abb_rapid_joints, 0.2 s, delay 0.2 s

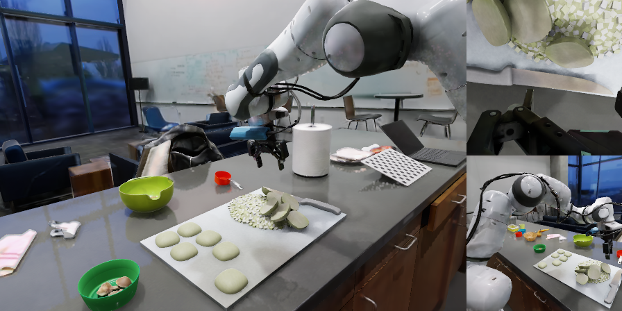R joints 19 33 -39 -92 9 120 64, 657 -194 134, -5 -21 -98, 99 12 -7, 86. Camera 51 507 429, 73 -64 -26, -67 -74 -4
MoveAbsJ [19.1,32.6,-38.6,-91.9,8.6,119.6,63.6], vmax, fine, tool0;
g_MoveTo 86.1;

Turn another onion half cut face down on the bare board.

MoveAbsJ [18.7,33.9,-38.7,-90.8,8.7,119.5,63.7], vmax, fine, tool0;
g_MoveTo 86.2;
